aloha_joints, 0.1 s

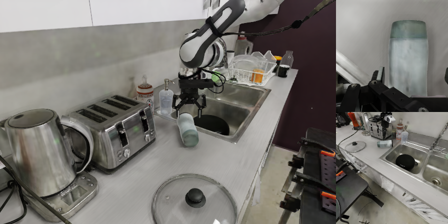R joints -17 47 8 -95 4 131 38, 627 -78 277, -15 19 -97, 79 61 0, 87. Camera 296 624 703, 47 -75 -46, -84 -54 2
[-0.294, 0.818, 0.135, -1.652, 0.074, 2.284, 0.666, 1.00]

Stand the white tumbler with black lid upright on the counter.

[-0.297, 0.835, 0.132, -1.633, 0.074, 2.282, 0.675, 1.00]
